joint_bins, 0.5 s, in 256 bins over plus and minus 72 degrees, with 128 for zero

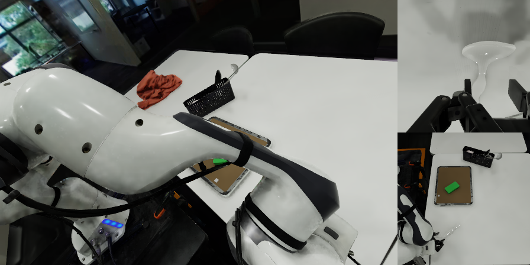R joints -56 49 -9 -96 51 124 -137, 372 -503 45, 42 34 -84, -61 79 1, 51. Camera 218 -623 642, 29 71 -64, 65 -64 -41

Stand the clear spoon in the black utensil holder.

129 128 127 128 128 128 128 147
